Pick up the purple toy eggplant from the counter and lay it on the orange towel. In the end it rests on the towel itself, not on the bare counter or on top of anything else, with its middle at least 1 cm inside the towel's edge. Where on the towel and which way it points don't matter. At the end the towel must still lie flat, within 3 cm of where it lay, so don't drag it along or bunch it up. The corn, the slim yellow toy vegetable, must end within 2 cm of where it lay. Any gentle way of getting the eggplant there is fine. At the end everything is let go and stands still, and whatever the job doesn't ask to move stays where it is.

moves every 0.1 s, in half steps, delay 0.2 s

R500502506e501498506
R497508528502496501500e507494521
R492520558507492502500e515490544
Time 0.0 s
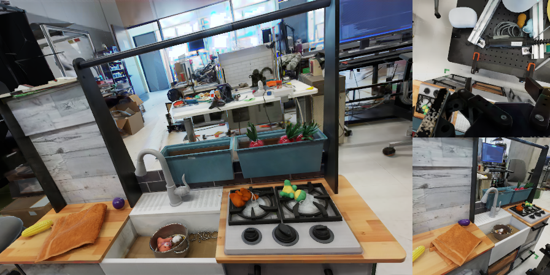C521 R425491285517595473401515493089e404396187

R488534596510488506500e524486576
R484548630512484507500e531482612
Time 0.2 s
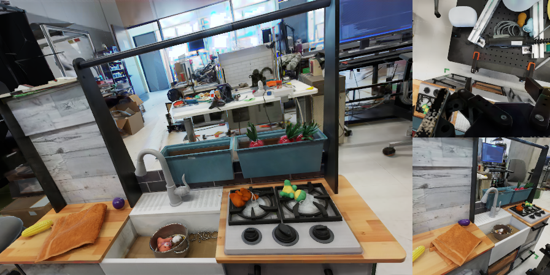C521 R425491286517595475401515492089e404396188

R480564662514480507500e534484646
R476584688514476507500e529492676
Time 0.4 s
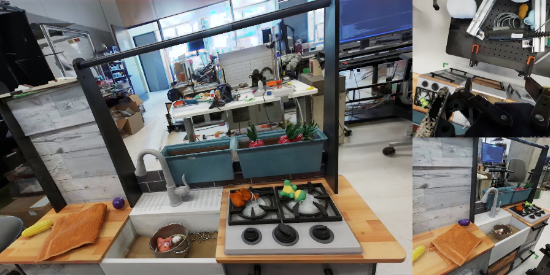C521 R423493292516596479402514490089e405395191

R470604706516474504500e521506701
R465626718517472502500e509524719
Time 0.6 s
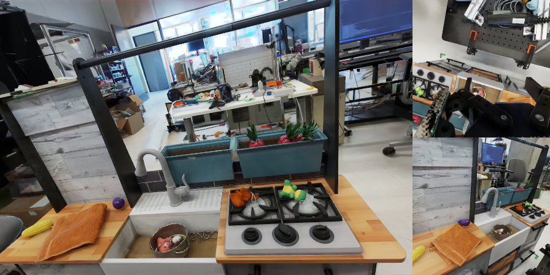C521 R421498303515598485402513486089e407394199

R460646723518470499500e492544727
R454662721520466497500e476566729
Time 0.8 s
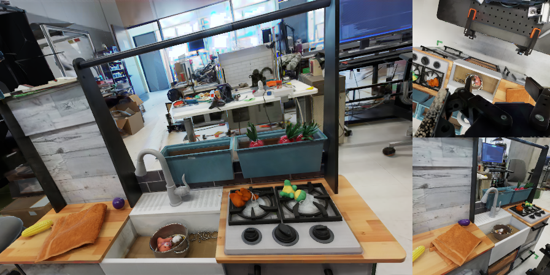C521 R418505317514599492403512481089e409394212

R469622661511476495500e475558669
R467628653514474490500e461574661
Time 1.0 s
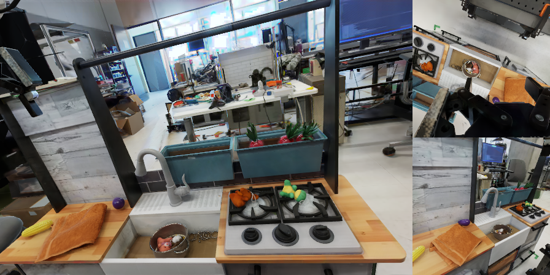C521 R414515332513599499404513475089e409396226

R461634655518470489500e449590654
R451652663524464488500e434610653
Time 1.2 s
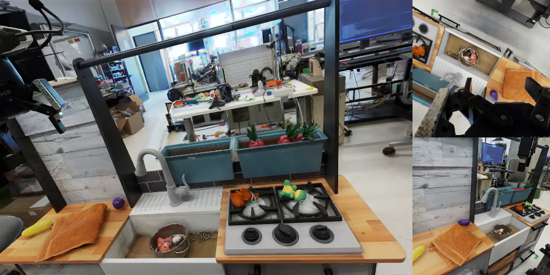C521 R411527343514599503406514470089e407401240

R441672656525460485500e420630653
R437678642524456481500e412644640
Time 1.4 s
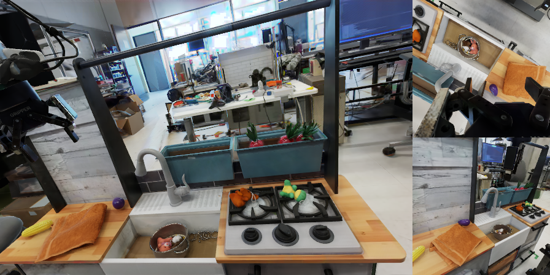C521 R407536353515598509408517464089e404406250

R437672624524456481500e409650620
R439654607524456481500e413646597
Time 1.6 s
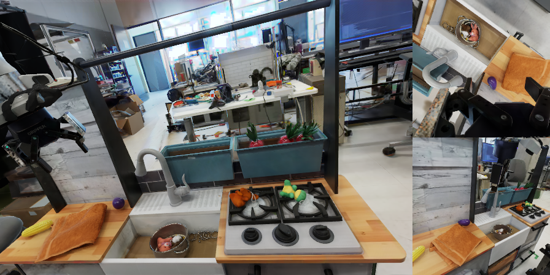C521 R402548363516597517412522457089e399414260

R444632589523458484500e424634573
R453606574519462485500e435616552
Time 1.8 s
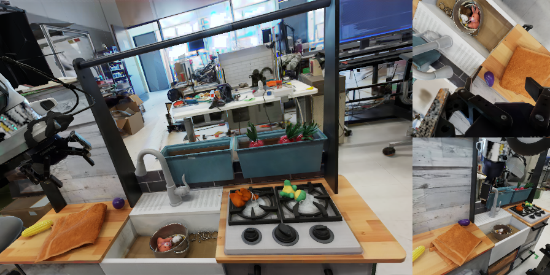C521 R398558368517596522416526452089e394421267

R464578559515470488500e449594536
R477548547512478491500e467566523
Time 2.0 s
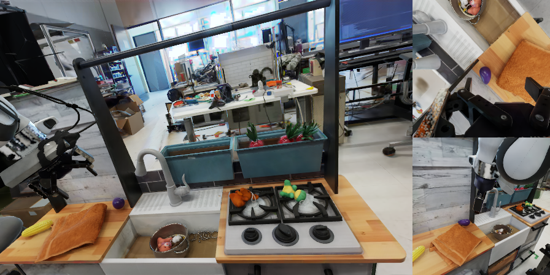C521 R392572374517594531424532444089e387433273

R491520535508486492500e481538513
R499502529505490495500
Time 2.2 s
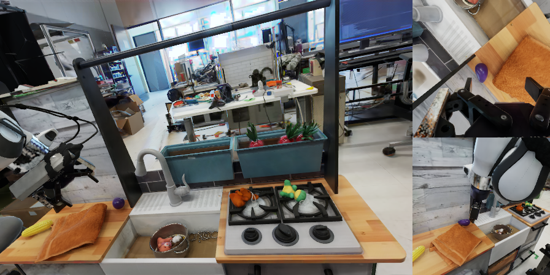C521 R389577376517593534428535441089e384439276

R504492524505494495500
R505490519
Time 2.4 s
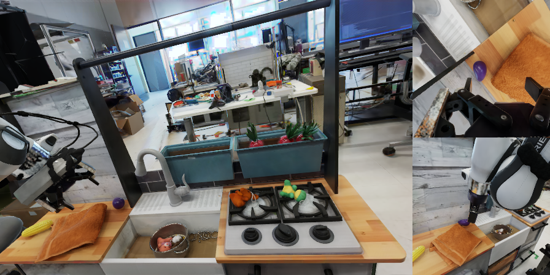C521 R388581378517592536431537438089e382443277

R504492515
R503494512
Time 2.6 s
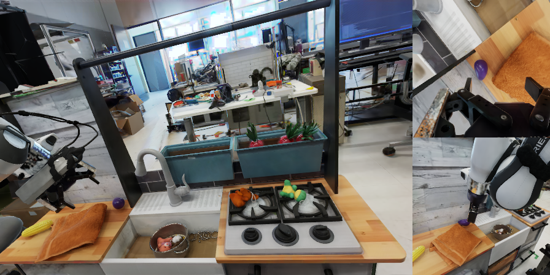C521 R388581379517591537432538438089e382443277

R501496510
R500500506
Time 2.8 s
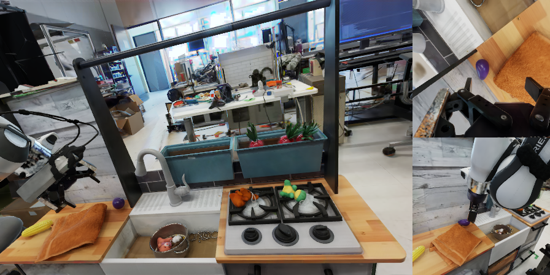C521 R388580380518591538432539438089e382443277

hold
hold
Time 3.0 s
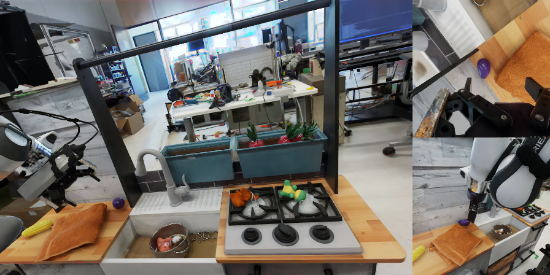C521 R388580380518591538433540437089e382443277

hold
hold
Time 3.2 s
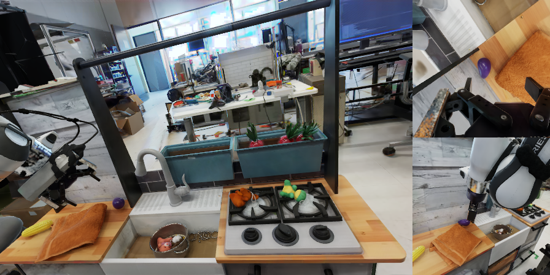C521 R388580381518591538433540437089e381443277

hold
hold
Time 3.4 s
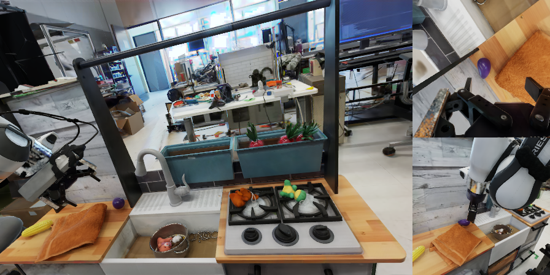C521 R388580381518590539433540437089e381444277

hold
R502510516498502499491
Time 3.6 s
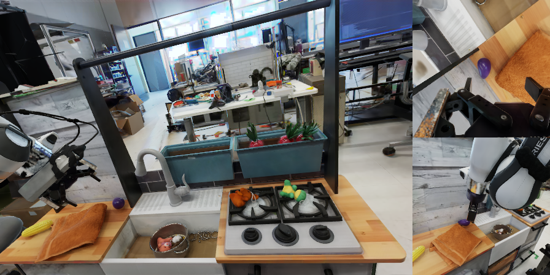C521 R388580381518590539433540438089e381444277

R504522532495504495491
R511544549489506490479
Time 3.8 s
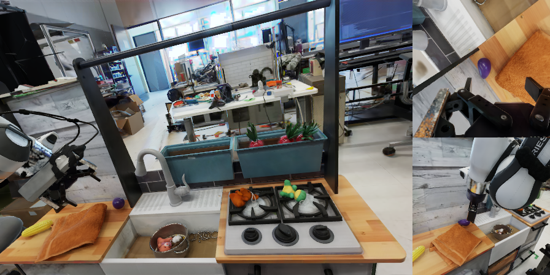C521 R388580381518590539433540438089e381444277

R516564562486508487488
R516576564484508487478
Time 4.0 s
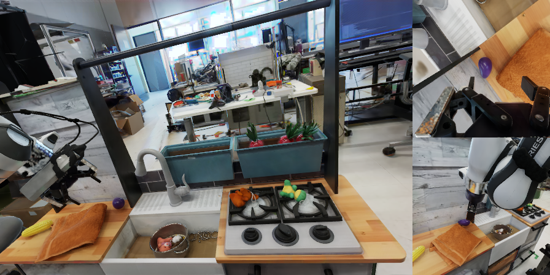C521 R388581383520590538433541438079e381446278

R515586560485508489488
R515584552488508495485
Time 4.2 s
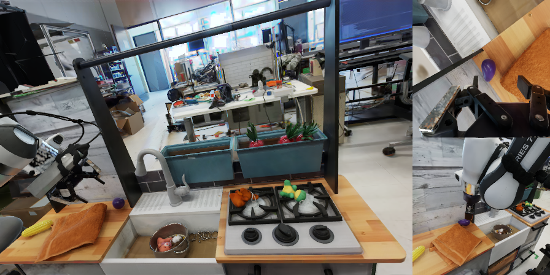C521 R390584386524591535434542437068e381450280

R515580544491508496494
R510558530494506500500
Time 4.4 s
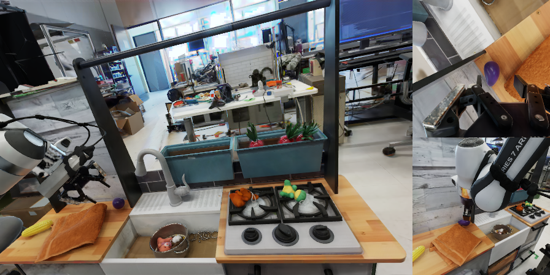C521 R391589390528590532435542437058e381457282

R508550525495504503500
R505542521495504505500
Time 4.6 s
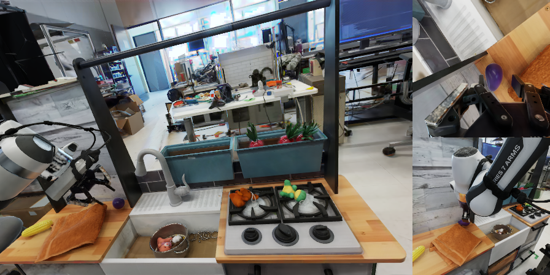C521 R393595393531590530435543437052e382464283

R506532515495504505500
R505530513495504505500
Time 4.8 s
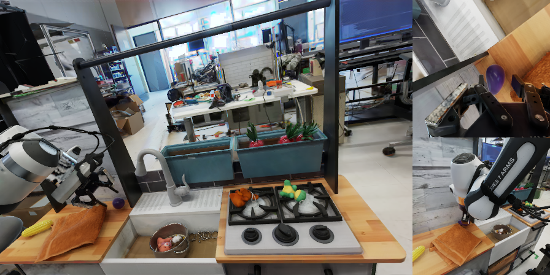C521 R393598394531590530435544437052e383469284

R504528509495504505500
R504526507493504506500
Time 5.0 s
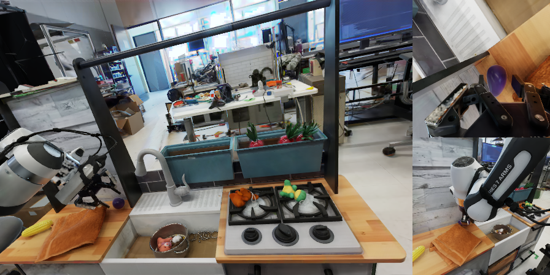C521 R394600395531590530435544438052e384472285

R503526505493502506500
R505526505493502506500
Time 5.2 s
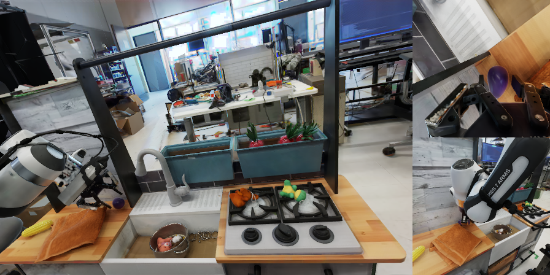C521 R394602396532590531435544438052e384474285

R505522503493502506500
R505520503493502506500
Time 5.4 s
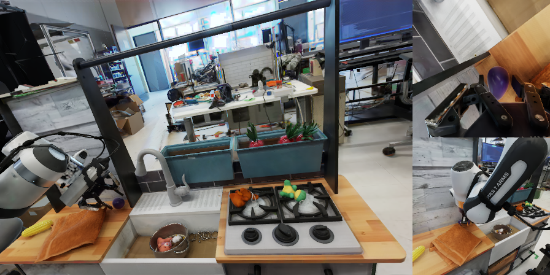C521 R395603397532590530435544438052e385475285

R503520503493502506500
R500514502493502506500
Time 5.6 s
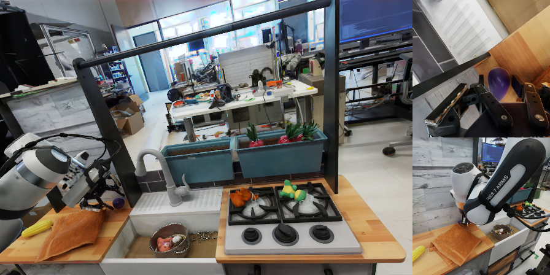C521 R395604397531590530435544438052e385477285

R500512500493502506500
R500508498493502504460
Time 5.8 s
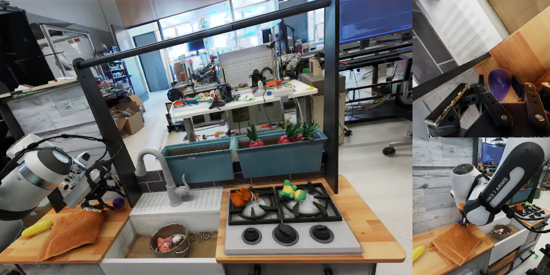C521 R395605397531590531435544438052e386478285

R499506496493502504460
R501504496493502504460
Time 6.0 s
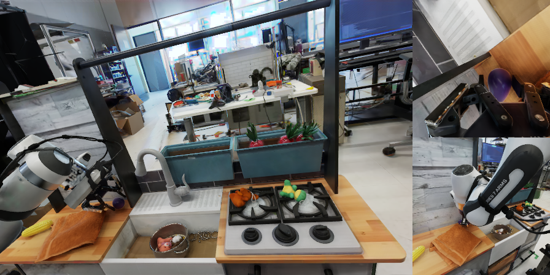C521 R395606398531590531435544438051e386479285

R501504496493500506460
R501506496495500505465
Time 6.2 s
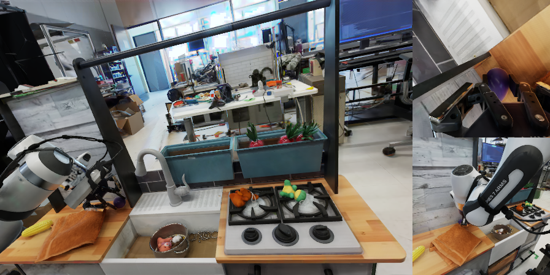C521 R395606398532590530434544439038e386479285

R501504496495500503465
R501504496497500503465
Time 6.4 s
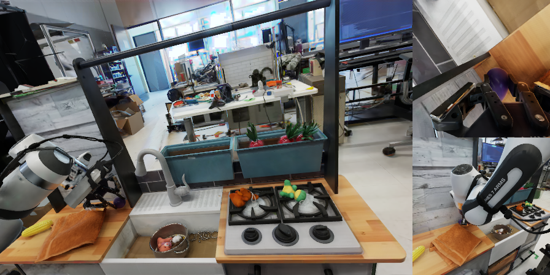C521 R395606398531591529434543438036e386479285

R501504496
R501504496
